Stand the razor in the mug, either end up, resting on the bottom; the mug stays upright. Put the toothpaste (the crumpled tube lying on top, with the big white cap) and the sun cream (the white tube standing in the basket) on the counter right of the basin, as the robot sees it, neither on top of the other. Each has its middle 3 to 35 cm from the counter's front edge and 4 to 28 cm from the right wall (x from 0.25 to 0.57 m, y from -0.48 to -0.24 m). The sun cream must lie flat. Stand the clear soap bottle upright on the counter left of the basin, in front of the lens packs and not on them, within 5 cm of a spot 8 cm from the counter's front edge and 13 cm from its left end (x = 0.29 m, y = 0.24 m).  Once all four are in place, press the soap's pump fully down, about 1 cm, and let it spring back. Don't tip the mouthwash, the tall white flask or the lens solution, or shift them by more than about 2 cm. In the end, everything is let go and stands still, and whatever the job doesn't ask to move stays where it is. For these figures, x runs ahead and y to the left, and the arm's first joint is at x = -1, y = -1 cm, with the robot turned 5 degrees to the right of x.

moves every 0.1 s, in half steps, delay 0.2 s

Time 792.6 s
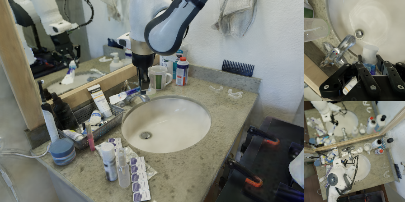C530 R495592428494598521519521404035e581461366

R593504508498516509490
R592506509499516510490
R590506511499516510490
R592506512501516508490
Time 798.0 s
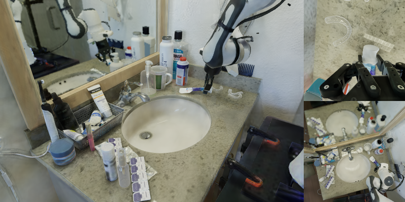C530 R568621481492597523475521405035e596474398

R500498497500500500508
R497474495
R494448492
R475432489499502502500
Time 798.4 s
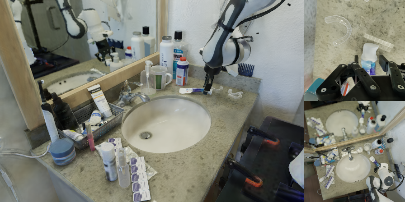C530 R568620482492597524475521406050e597473397

R459424481
R440430472493506502500
R428440468492508504500
R421448470492510504500
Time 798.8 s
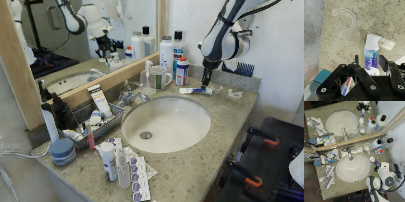C530 R561611482490596525476522406050e596469393

R421454473492510504500
R420456477492512504500
R420458480492512504500
R420460480492512504500
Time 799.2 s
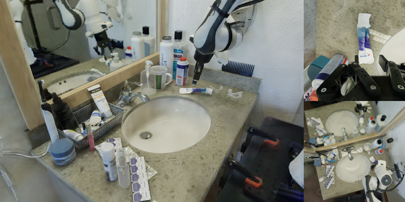C530 R548604479488596524473520406050e594466388

R420462477492512504500
R421464473492512504500
R419464468492514504500
R420468464490514505524
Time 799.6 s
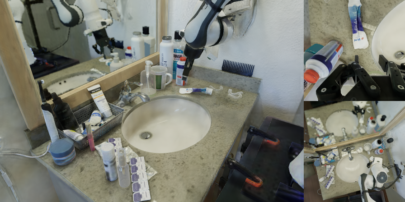C530 R537599477485596523470518406050e591465385

R421468460490514505524
R424472457490514505521
R425474455492514504511
R426476451492514504500
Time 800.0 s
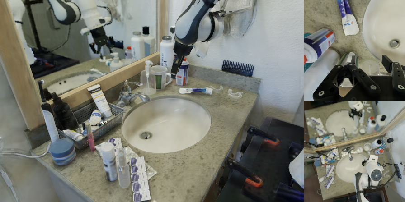C530 R524595472482596522466515407072e589465383

R426478448493514505500
R427478446493514505500
R429480445493514505500
R429480445493514505500
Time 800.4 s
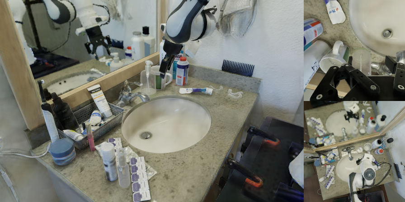C530 R511592465479595521461512409074e586464379

R429480445492514506500
R427480446492514506500
R429480448493514505500
R428482449493514505500
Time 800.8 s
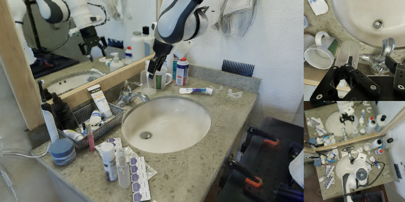C530 R499589457475595521457508410074e583464377

R426486448493514505500
R426490451493516505500
R425496452493516505500
R422502455495514503500
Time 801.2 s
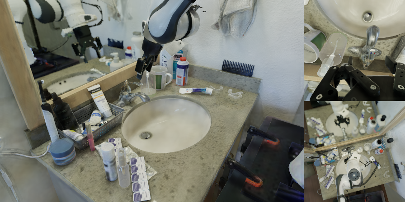C530 R487586449472594520452504412074e580464374

R420508458496514505500
R418516464496514505500
R417520469498514506500
R414526475499516504500
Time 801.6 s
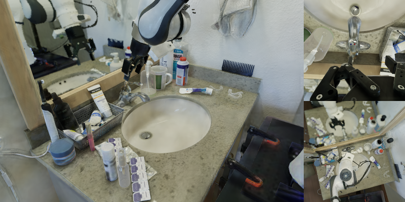C530 R477585441469593519449500414074e577465373

R414530477500516506500
R415532480500514506500
R422532484502512504500
R437530491502512504500
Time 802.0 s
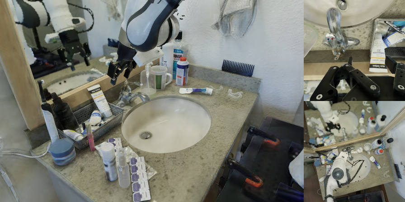C530 R465587435466592518444496417074e571469372

R447526497503510503500
R455524501503510503500
R461522503503508500500
R466520503503508500500
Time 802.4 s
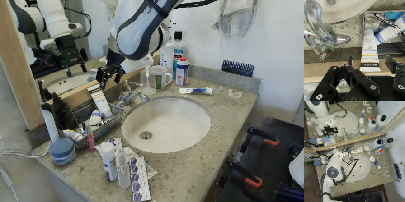C530 R457590431464591519442494419074e566472371

R471518504503508500500
R479516506503506500500
R481518507503506500500
R482520509503506500500
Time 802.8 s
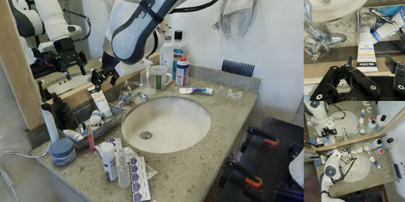C530 R453592430464591519440493420074e563475371

R482522509504506498500
R482522509504504498500
R485518508
R488514508
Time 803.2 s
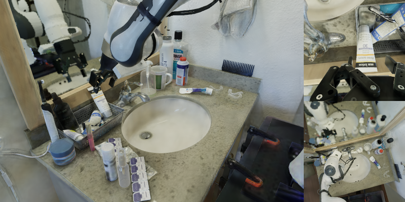C530 R452593431464591520440493420074e562476372

R492510509
R494508508
R495508506
R496506502
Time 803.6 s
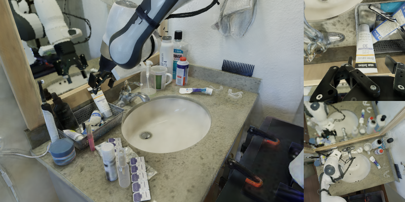C530 R451595431464591521439494421074e560477371

R499504502
hold
hold
hold
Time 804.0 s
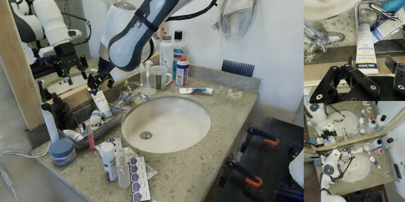C530 R450595432464591522439495421074e560478371

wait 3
R490518505
R481532510
R478538513
R476544513
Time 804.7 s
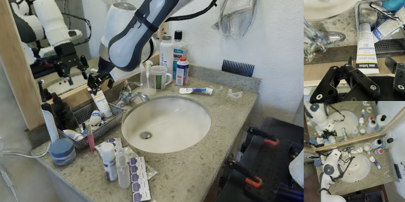C530 R450596432465591522439495421074e559479372

R477540515
R477534515
R480528514
R481524513
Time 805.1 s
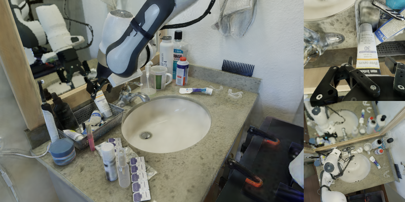C530 R448602433465591522439496421074e556483373

R485516511
R491516508
R495516506
R498518506
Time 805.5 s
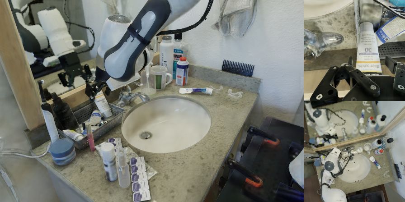C530 R446605434465591522439496421074e554486374

R499516504
R498512506
R498506506
R498502506
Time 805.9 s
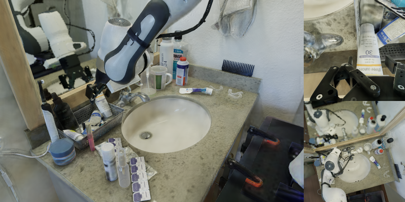C530 R446607434465591522439496421074e553487374

R496500505
R496500505
R497502503
hold
hold
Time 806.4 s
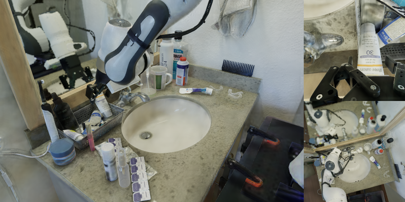C530 R446607435465591522439496421074e553488375

R497502497
R498500496
hold
hold
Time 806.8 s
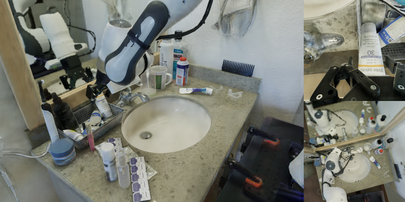C530 R446608435465591522439495421074e553488375

hold
hold
R500498500500500500460
R500498500500500500460
R500498500500500500460
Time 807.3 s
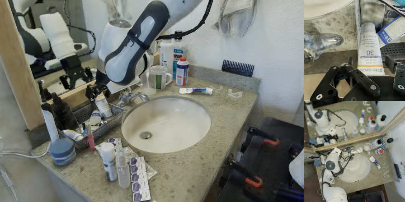C530 R446608435465591522439495421071e553488375

R500498500500500500460
R501498498500500500460
R501498498500500500460
R505474497500500500460
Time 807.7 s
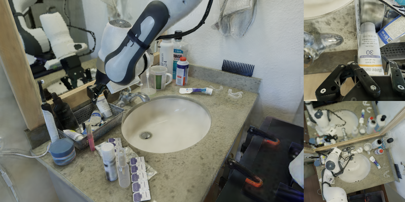C530 R446608435464591522439495421053e553488375

R509448492
R515422489
R520398486
R531388482497502495490
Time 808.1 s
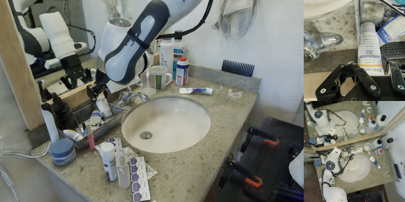C530 R446605435464591522439495421053e554486374

R543386477494502492490
R571414466484506479490
R595440459476508469490
R610466457471510463490
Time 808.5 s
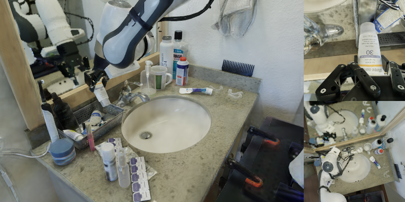C530 R447590434465591521438494422053e559479372

R617480460468510460490
R619492467471510463490
R617498473472508465490
R612502482475508471490
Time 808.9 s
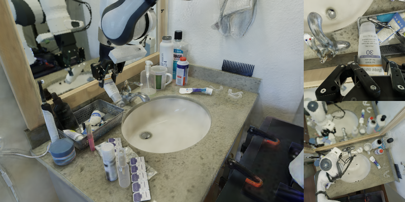C530 R461587429484598509432495426053e565473371

R611506487478506473490
R611508492480504478490
R612508495481502479490
R612508498483502483490
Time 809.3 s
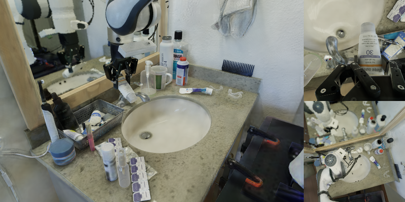C530 R475590429497600498428496431053e568471372

R611508502484502484490
R611510502486502486490
R611510505488500487490
R611510505488500487490
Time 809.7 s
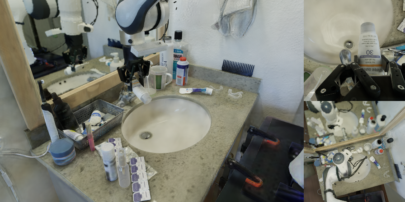C530 R489593432504600491426497433053e570470375

R611508505486500488490
R610508506486502488490
R610508506488502490490
R608508505488502490490
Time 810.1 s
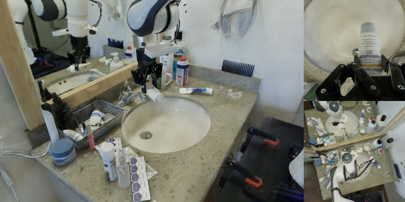C530 R502598435509599486425497434053e573470377

R607508504488500490490
R607508504486500488490
R604506504486500488490
R605506505486502488490
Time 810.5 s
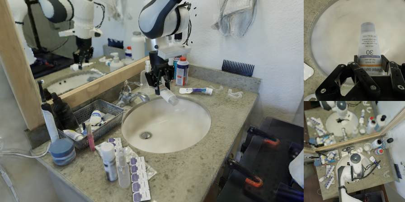C530 R518602439514597480424498435053e576470380

R604508507488502490490
R604512507488502490490
R603514508488500487490
R603514508488500487490
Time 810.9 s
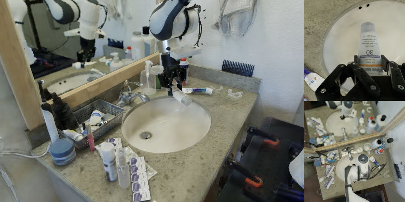C530 R529605442517596476422498437053e578470382

R603516511488500487490
R605518513488500487490
R606518514488500487490
R607516512487500484490
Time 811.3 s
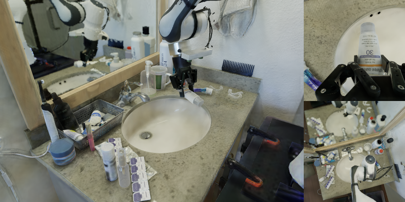C530 R542608444520594471421497439053e580470385

R607514512487498484490
R606512511486498486490
R606510511486498486490
R606508511486500486490
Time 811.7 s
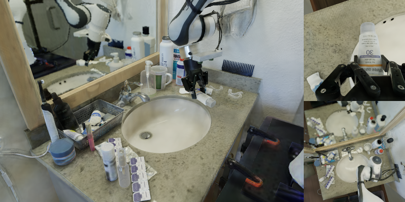C530 R556612447523591465420498441053e581472389

R606506511484500484490
R600506512486500486490
R590504511486500486490
R576504509488498487490
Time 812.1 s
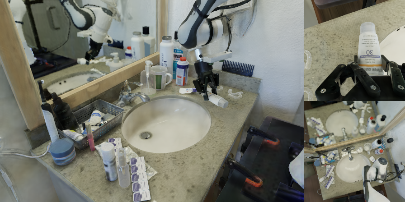C530 R570614448527587460418498442053e583474392

R559508508491498489490
R545512506492496491490
R536514504492496491490
R533512504494496492490
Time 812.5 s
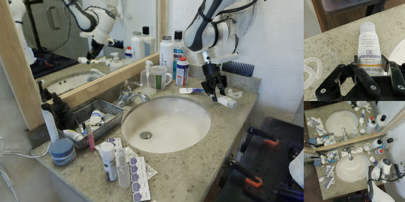C530 R578617449528585456417498444053e583477396

R530510505494496492490
R526502506495496493490
R523502507497496495490
R520504507498496493490
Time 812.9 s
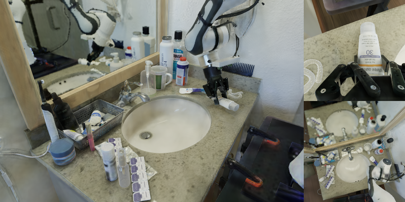C530 R580621449530584454417498444053e583479398

R519506506498496493490
R519506506498496493490
R518504507500496494490
R516500506498496496490
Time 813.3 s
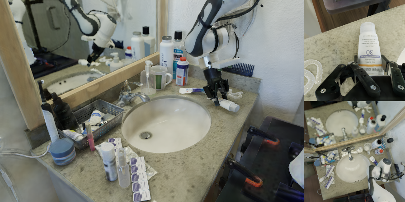C530 R581622449530583454417499444053e582480398

R515496507
R515494507
R515494507
R515494507
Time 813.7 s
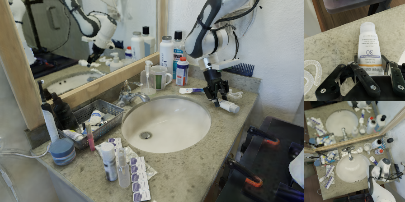C530 R581623449530583454418499443053e582481399

R515494504
R512494502
R507496501
R504496498
R501496498
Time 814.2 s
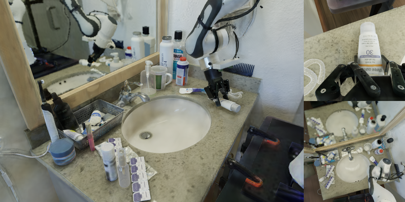C530 R583622450532583454418500442053e582481399

hold
hold
hold
hold
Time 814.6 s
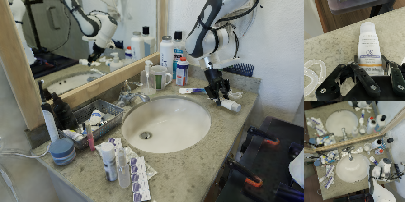C530 R583622450532583454418500442053e582481399

hold
R498500499501500498515
R498500499501500498515
R498500499501500498515
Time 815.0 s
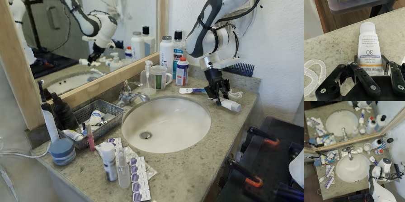C530 R583622450532583454418500442053e582481399

R498500499500500500509
R495476503501502498500
R488450508501504498500
R481426507503512500500
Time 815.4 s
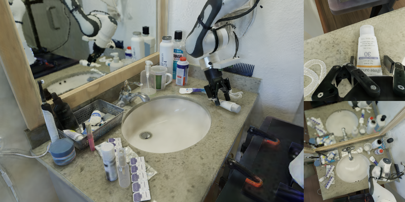C530 R583622450533582454418500442067e582480399

R475406505506520500500
R470398495507530498500
R466398487507536498500
R461400481508542499500
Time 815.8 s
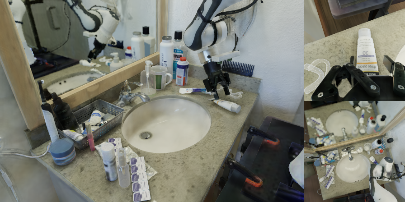C530 R581611452531582453416501446068e584477396

R460404479510544498500
R455408475510546498500
R450412473508546496500
R439422467507548498500
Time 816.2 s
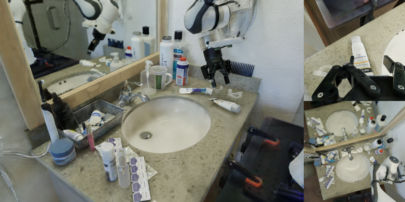C530 R576597452524584451407505463068e587471391

R430430465508550496500
R422444463507550495460
R415456462507548495460
R410470458504546495464
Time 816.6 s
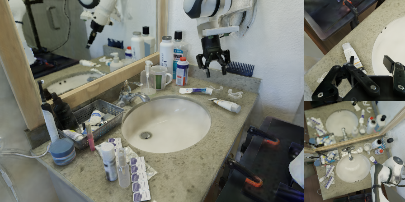C530 R567586449515585450402508484064e589467386

R407482458504546495474
R407494458504544495484
R406502460504542495494
R406508462504540495500
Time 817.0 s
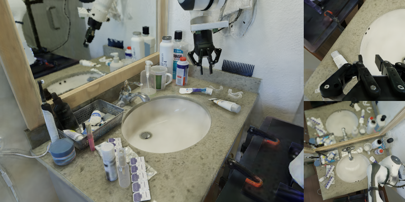C530 R554583444508586449401512504028e588465383

R403512465505540497500
R404516468505540497500
R405520470505540497500
R404522471507540495500
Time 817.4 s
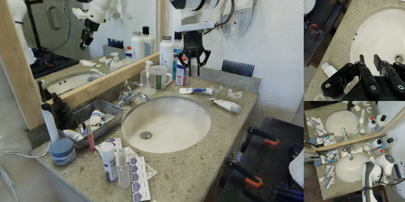C530 R539583439502586449404515522028e585465381

R404524471505540494500
R404524471505542494500
R404524474504542495500
R403524475504542495500
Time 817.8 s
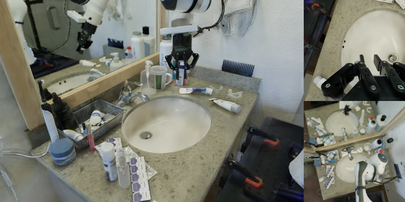C530 R527585435497587450408518536028e583466380

R404524477504540495500
R403522478504540495500
R400522478504540495500
R399522480504540495500
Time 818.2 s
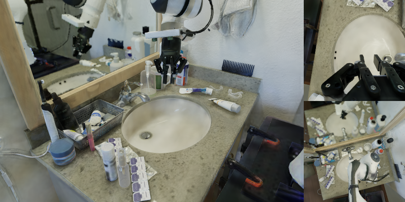C530 R514587430492587452416520550028e579467378

R399522480504540495500
R399522483504540495500
R399524483504540495500
R399526483504538495500
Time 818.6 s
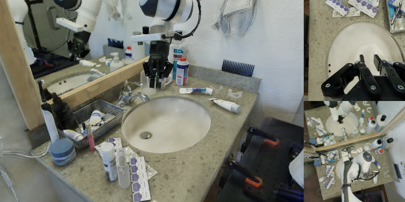C530 R500590426487588455426521563028e575468377

R399526483501536496500
R401528484501536496500
R399530486501534496500
R400534488501532498500
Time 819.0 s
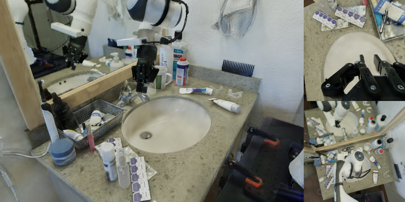C530 R486593421484589458437523574028e569472376

R398536487501532498500
R403538488501530498500
R410536492498526499500
R423530495500524500500
